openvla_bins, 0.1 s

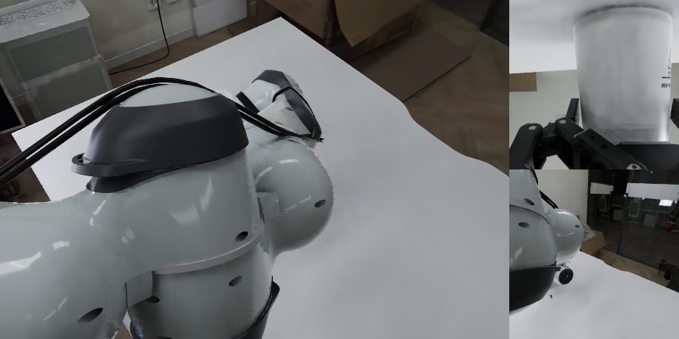R -77 -113 996, -35 -44 83, -93 26 -25, 88. Camera 767, 0 -64 -77

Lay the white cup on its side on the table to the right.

129 128 128 128 131 130 255
